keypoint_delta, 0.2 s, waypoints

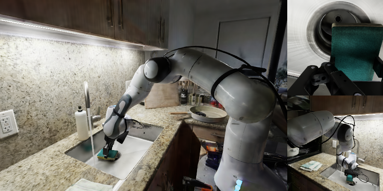R -240 606 806, -18 98 2, -16 -1 -99, 62. Camera 474, 0 25 97, 100 1 0

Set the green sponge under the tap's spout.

R484487458497499463509501543
